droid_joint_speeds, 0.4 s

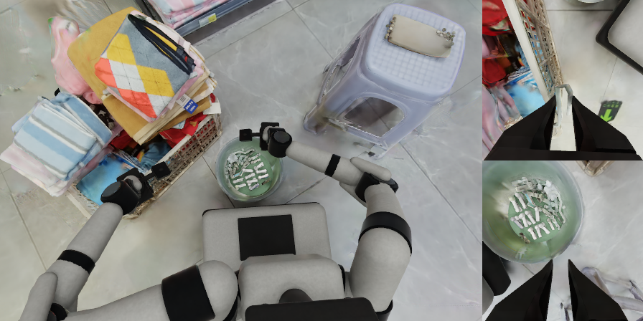R joints -35 23 -63 -97 -24 61 -59, 434 -34 213, 6 8 -100, 100 -9 5, 23. L joints -63 100 -82 -125 17 38 -44, 264 382 360, 2 1 -100, -88 -48 -3, 24. Camera 137 86 1249, 22 -2 -98, -8 -100 0

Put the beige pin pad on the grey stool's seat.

[0.09, -0.13, 0.00, 0.18, -0.05, -0.10, 0.03, 0.75, 0.01, -0.05, 0.11, 0.18, 0.07, -0.01, -0.13, 0.79]
